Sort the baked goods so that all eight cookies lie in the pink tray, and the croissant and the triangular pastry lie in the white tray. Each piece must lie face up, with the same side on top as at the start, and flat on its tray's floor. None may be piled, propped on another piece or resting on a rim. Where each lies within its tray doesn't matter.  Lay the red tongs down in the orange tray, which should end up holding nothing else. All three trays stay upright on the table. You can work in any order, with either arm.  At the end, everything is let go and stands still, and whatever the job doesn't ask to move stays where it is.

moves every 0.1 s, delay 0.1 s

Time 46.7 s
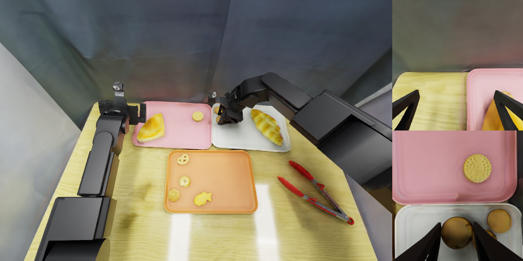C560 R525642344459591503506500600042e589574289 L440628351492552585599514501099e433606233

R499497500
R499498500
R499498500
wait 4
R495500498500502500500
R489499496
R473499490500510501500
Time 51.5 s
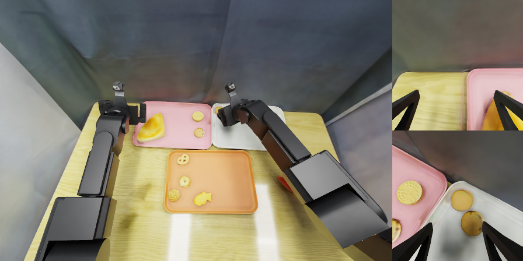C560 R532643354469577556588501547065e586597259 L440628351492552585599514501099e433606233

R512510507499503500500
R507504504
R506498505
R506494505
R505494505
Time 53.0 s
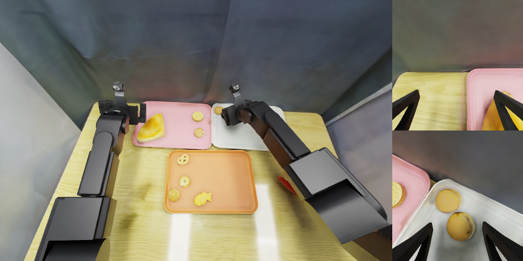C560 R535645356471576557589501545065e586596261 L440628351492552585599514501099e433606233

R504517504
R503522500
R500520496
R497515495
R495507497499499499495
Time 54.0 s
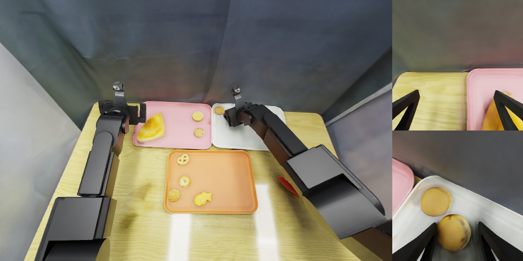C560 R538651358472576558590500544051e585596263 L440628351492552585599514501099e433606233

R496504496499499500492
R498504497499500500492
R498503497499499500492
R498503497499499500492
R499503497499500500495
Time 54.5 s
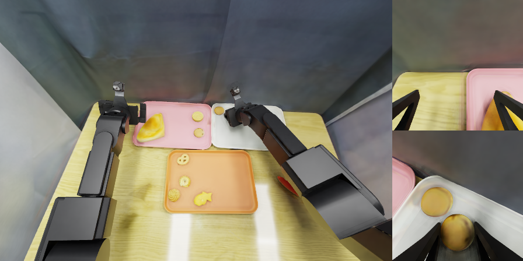C560 R537652358471576558590500544043e585596263 L440628351492552585599514501099e433606233

R499502498499500499495
R499497499499500500506
R499492499
R499480498
R500468498
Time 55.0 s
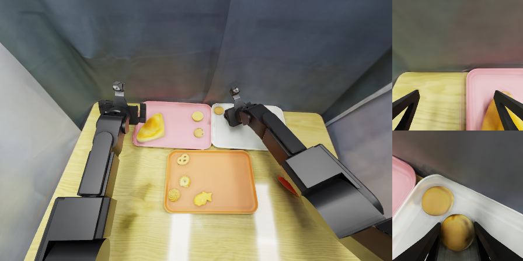C560 R537651358472578556590500544043e585596263 L440628351492552585599514501099e433606233

R500465500504500502500
R503469501504500502500
R508482501
R508489502
R507492501
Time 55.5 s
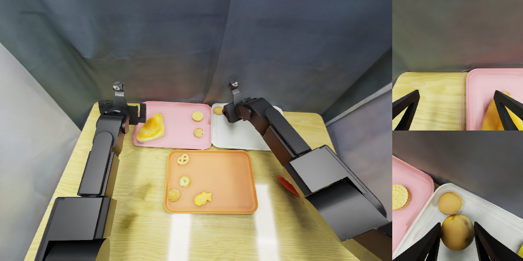C560 R534643356470578555589501546043e586596262 L440628351492552585599514501099e433606233

R507492501
R507492501
R506494501
R503497501
R501498500
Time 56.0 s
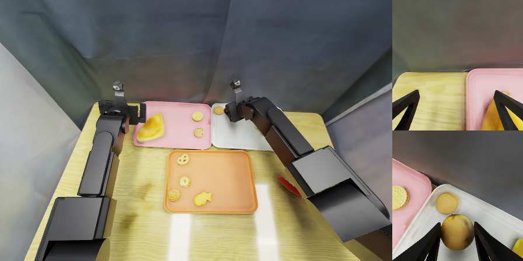C560 R536641357470577557589501545043e587596261 L440628351492552585599514501099e433606233

hold
hold
hold
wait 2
R493499498
R487499496
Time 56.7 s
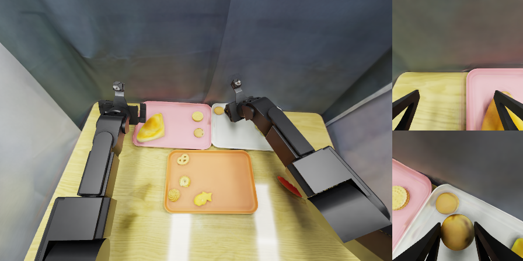C560 R536641357471577557590501545043e586596260 L440628351492552585599514501099e433606233

R469499484500495500500
R454499473500492499500
R432499464501486500500
R422497461501482501500
R425495486501481501500
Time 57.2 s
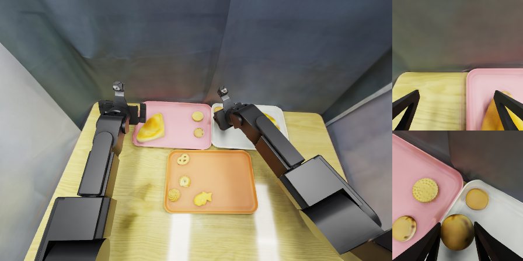C560 R517642345465578552583500556043e580598260 L440628351492552585599514501099e433606233

R428494512501482501500
R442497535501487499500
R454499543501490498500
R467515530498493497500
R474526520497496497500
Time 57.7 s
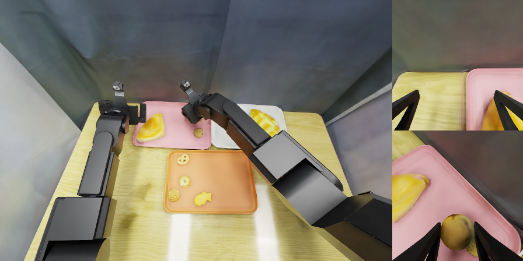C560 R489639356451574545568500574043e566594274 L440628351492552585599514501099e433606233

R487531508497498496500
R496531502498499496500
R501522500499499497500
R500515500499499496500
R496504503
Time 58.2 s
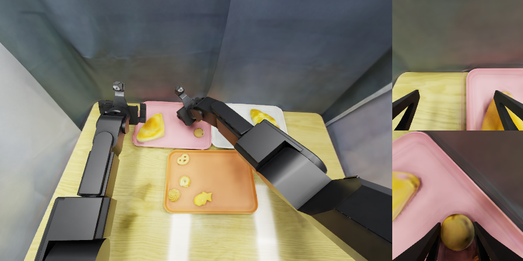C560 R488651357452577542567501574043e559590281 L440628351492552585599514501099e433606233

R494499503
R495498503
R496498503
R496498503
R496498503
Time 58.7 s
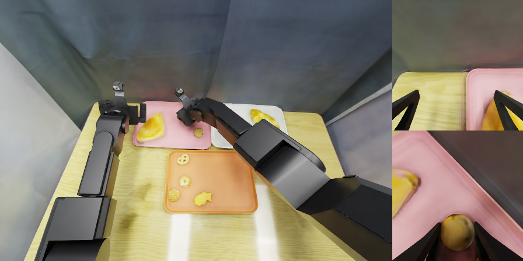C560 R487651357452577542567500575043e559589281 L440628351492552585599514501099e433606233

R497498502
hold
hold
hold
hold
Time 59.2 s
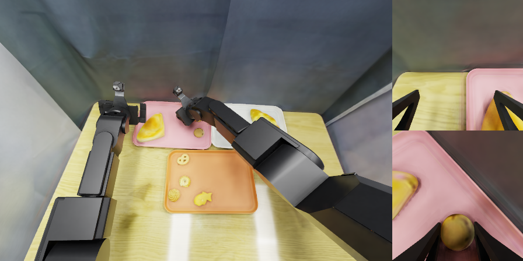C560 R486651358452577542566500575043e558589282 L440628351492552585599514501099e433606233

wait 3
R500500500500500500515
R500499500500500500515
R500493500500500500510
R500488500
R504472497501503502500
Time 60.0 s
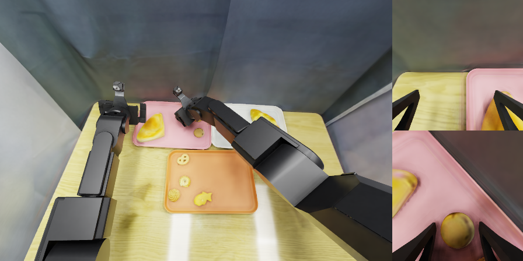C560 R486651357453578541566499575056e558589281 L440628351492552585599514501099e433606233

R509460494502507503500
R528467486505518506500
R545482478506526505500
R549495477505528504500
R544495487506529505500
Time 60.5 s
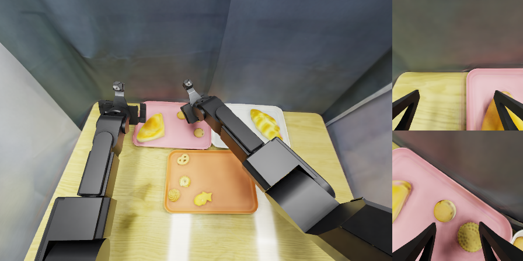C560 R501641352470575559587497549056e564598267 L440628351492552585599514501099e433606233

R544492504507529505500
R544492513506529505500e494506486
R541498516504526504500e493501497
R538505517503521503500
R533516513500515502500
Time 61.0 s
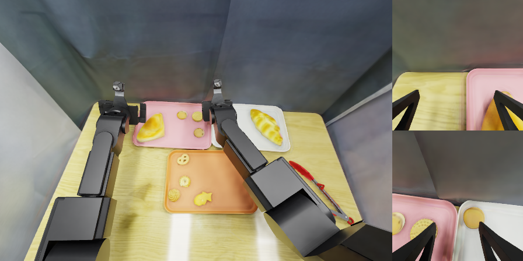C560 R523638359499566576600498502056e564603258 L440628351492552585599514501099e433606233

R525519510499510501500
R514517504499505501500
R506516499498502501500
R504509498
R502505499
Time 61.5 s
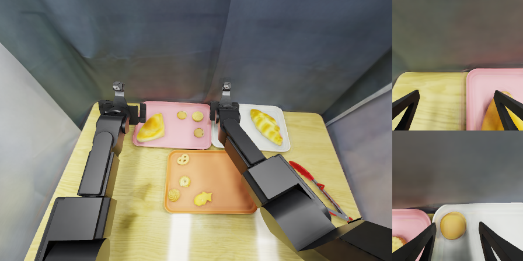C560 R529644362505565576600498495056e562602259 L440628351492552585599514501099e433606233

R502502500
R502501500
R503500500
R503500500
hold
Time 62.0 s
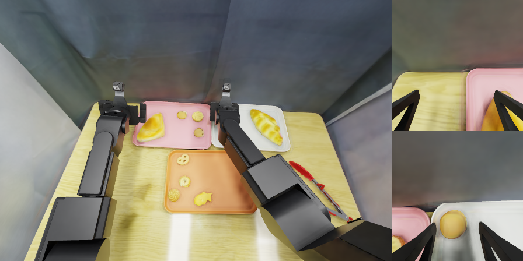C560 R529645361505566575600499494056e562602259 L440628351492552585599514501099e433606233

hold
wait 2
R499502504
R498504508
R498510508
R498515506499500499500
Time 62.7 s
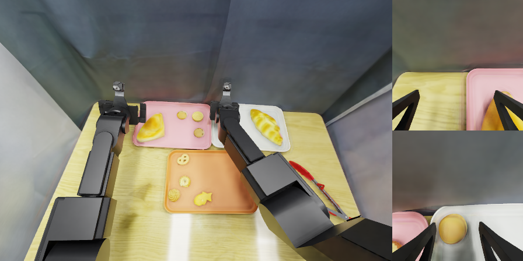C560 R529646364505565576600499494056e561602261 L440628351492552585599514501099e433606233

R499519501
R500518498
R501512498e503496506
R500510497e504496506
R499512494498498497500
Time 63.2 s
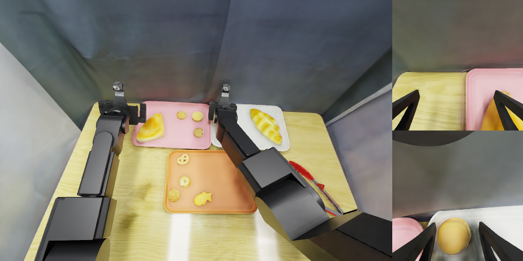C560 R528650366505565576600501492056e559600264 L440628351492552585599514501099e433606233

R503515491498499498500
R503515490497499498495
R503512492497499498495
R503512492497499498492
R504510493498500498492
